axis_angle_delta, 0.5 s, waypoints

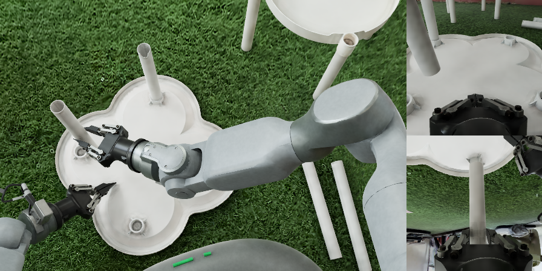R 522 182 205, 59 67 -45, -74 68 4, 28. L 441 158 22, 34 -78 -53, -92 -40 -1, 0. Camera 119 8 1248, 30 -8 -95, -26 -96 0

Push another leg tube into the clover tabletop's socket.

right position: 2.1 3.5 0.1; rotation: 0.40 -0.84 0.37 7.3; gripper: 0.0
left position: 0.0 0.0 0.0; rotation: 0.48 -0.57 -0.67 0.1
